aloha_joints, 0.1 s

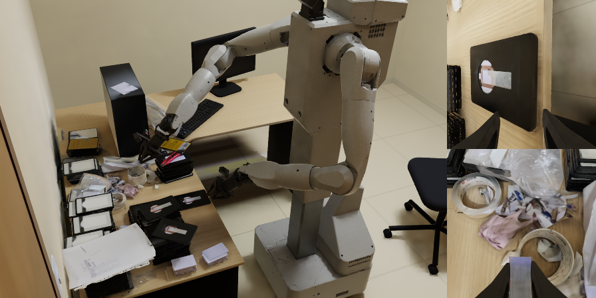R joints -59 -37 89 68 -98 -15 -31, 777 -213 142, 68 1 -73, 2 -100 0, 19. L joints 18 32 -64 -89 -28 29 10, 516 9 31, 66 -35 -66, -71 -1 -71, 39. Torso joints -169. Base. Head 0 50. Camera 1000 1489 1349, -28 -77 -56, -94 34 0
[0.310, 0.564, -1.117, -1.560, -0.496, 0.514, 0.182, 0.43, -1.038, -0.649, 1.558, 1.187, -1.703, -0.260, -0.543, 0.21, -0.169, 0.000, 0.000, 0.000, 0.000, 0.881]

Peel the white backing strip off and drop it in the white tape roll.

[0.308, 0.570, -1.117, -1.574, -0.496, 0.520, 0.181, 0.45, -1.037, -0.649, 1.561, 1.157, -1.680, -0.234, -0.500, 0.00, -0.169, 0.000, 0.000, 0.000, 0.000, 0.882]
